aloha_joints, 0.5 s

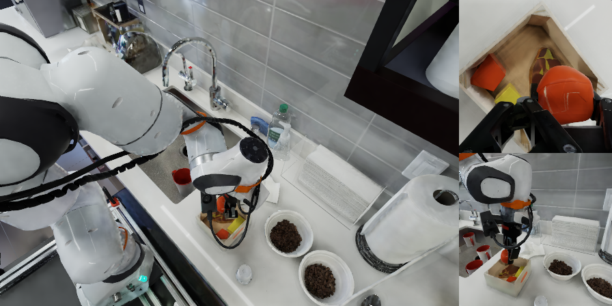R joints -10 -7 -8 -160 14 144 6, 326 -77 259, -11 19 -98, 60 79 9, 50. Camera 76 -370 1047, 41 45 -79, 74 -68 0
[-0.168, -0.126, -0.139, -2.799, 0.241, 2.515, 0.110, 0.58]

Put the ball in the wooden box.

[-0.141, -0.004, -0.133, -2.818, 0.389, 2.669, -0.007, 0.12]
